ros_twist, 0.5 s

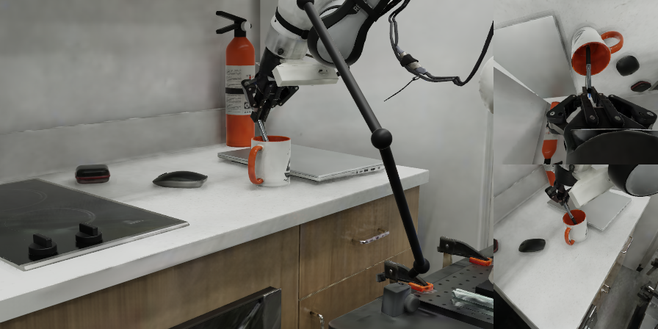R 590 55 142, 52 -11 -85, 24 97 2, 13. Camera -412 1067 316, 70 -68 -20, -70 -72 0

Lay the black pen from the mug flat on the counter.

twist: {linear: {x: 0.002, y: 0.086, z: 0.106}, angular: {x: -0.01, y: 0.27, z: 0.15}}
gripper: {position: 0.000}
